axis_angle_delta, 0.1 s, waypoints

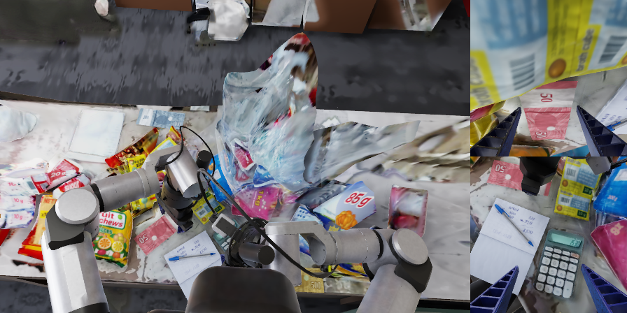R 279 0 113, 26 43 -87, 85 -52 0, 84. L 354 186 12, -19 19 -96, -71 -70 0, 76. Camera 71 -12 1100, 42 1 -91, 5 -100 1

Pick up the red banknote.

right position: -0.1 0.0 -0.1; rotation: -0.48 -0.23 0.84 0.4; gripper: 8.5
left rotation: -0.92 -0.38 -0.10 0.2; gripper: 7.6
